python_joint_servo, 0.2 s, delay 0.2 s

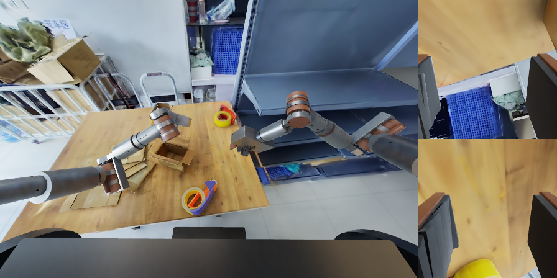R joints -37 60 43 -118 57 90 -97, 510 -123 148, 27 45 -85, 0 88 47, 35. L joints -124 -91 145 -105 12 106 134, 683 156 158, 68 0 -73, 21 96 19, 40. Torso joints 497. Base. Head 0 52. Camera 156 -3 652, 63 1 -78, 0 -100 0
right.servo_j([-0.653, 1.046, 0.747, -2.064, 0.993, 1.578, -1.697])
right.gripper.move(0.035)
left.servo_j([-2.165, -1.593, 2.535, -1.831, 0.214, 1.854, 2.337])
left.gripper.move(0.040)
torso.move(0.497)
base.move(0.000, 0.000, 0.000)
head.move(0.000, 0.908)

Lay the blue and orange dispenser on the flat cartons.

right.gripper.move(0.033)
left.servo_j([-2.246, -1.635, 2.500, -1.924, -0.170, 1.967, 2.164])
